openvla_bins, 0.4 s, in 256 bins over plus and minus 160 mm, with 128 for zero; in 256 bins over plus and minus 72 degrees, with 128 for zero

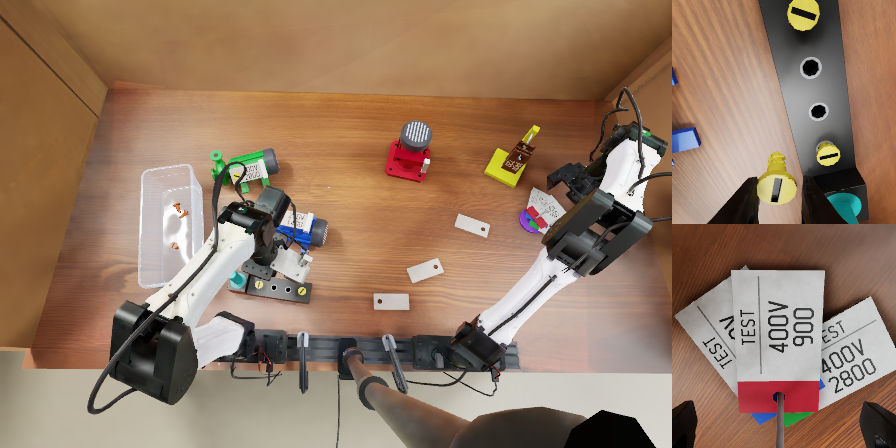R 566 -57 917, -1 37 93, 50 81 -31, 79. L -149 95 848, 1 39 92, -35 86 -36, 19. Camera 930, -1 -36 -93

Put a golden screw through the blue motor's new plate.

128 128 128 128 128 128 215 130 101 122 128 118 102 37
